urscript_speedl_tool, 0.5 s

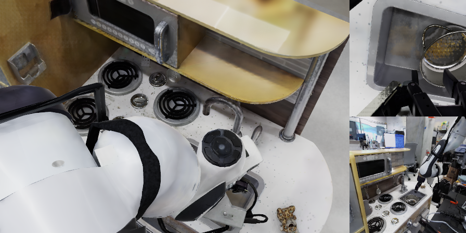R 102 931 416, 7 97 23, -95 -1 30, 37. Camera 990, 0 84 55, 100 0 0

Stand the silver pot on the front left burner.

speedl(in_tool([-0.002, 0.001, 0.103, -0.01, 0.00, -0.02]), a=5)
rq_move(154)
